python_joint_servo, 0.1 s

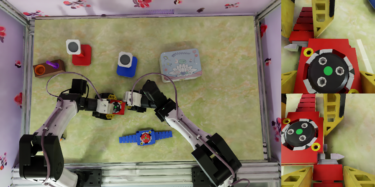R joints 37 125 72 5 -35 -32, 353 77 22, 10 79 -61, 99 -12 0, 35. L joints -3 120 66 -40 55 96, 322 145 19, -10 -81 -58, -99 12 0, 66. Camera 307 20 862, 9 0 -100, -2 -100 0
right.servo_j([0.638, 2.182, 1.261, 0.089, -0.603, -0.559])
right.gripper.move(0.035)
left.servo_j([-0.061, 2.098, 1.152, -0.704, 0.959, 1.677])
left.gripper.move(0.066)

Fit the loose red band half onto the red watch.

right.servo_j([0.640, 2.176, 1.257, 0.075, -0.621, -0.566])
right.gripper.move(0.020)
left.servo_j([-0.063, 2.099, 1.142, -0.696, 0.934, 1.668])
left.gripper.move(0.052)
